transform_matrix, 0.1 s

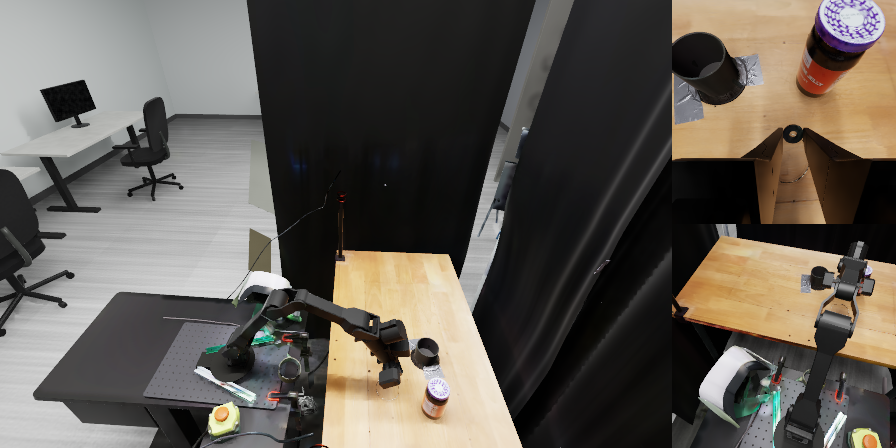R 559 -23 114, 56 -3 -83, 2 -100 6, 16. Camera 426 -616 1076, -10 82 -56, 99 12 0
matrix: 0.828 0.024 0.561 0.559 0.051 -0.998 -0.032 -0.023 0.559 0.056 -0.827 0.114; gripper: 0.016

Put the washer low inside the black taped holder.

matrix: 0.732 0.097 0.675 0.622 0.092 -0.995 0.043 0.044 0.675 0.030 -0.737 0.110; gripper: 0.012
